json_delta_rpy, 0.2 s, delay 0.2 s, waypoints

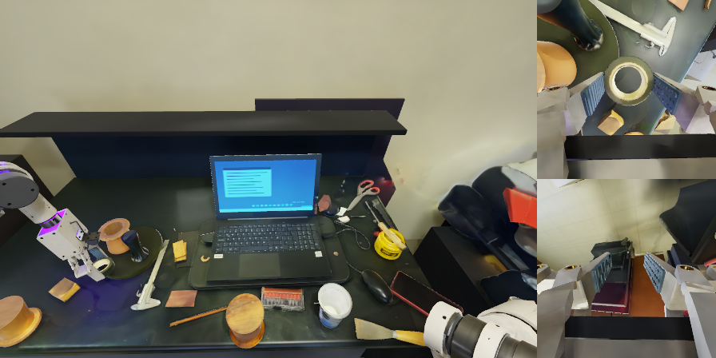R 212 -357 90, -20 -45 -87, 97 -24 -9, 44. L 528 444 99, -1 -17 -99, -92 -37 8, 57. Base. Camera 168 -1 676, 79 -2 -61, -2 -100 0

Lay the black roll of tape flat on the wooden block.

{"right": {"position": {"x": 0.2, "y": 0.1, "z": -0.2}, "rotation": {"roll": 0.1, "pitch": 0.0, "yaw": -0.2}}, "left": {"position": {"x": -9.3, "y": 75.0, "z": -35.8}, "rotation": {"roll": -1.0, "pitch": -2.4, "yaw": 5.6}, "grip": 0.20}}
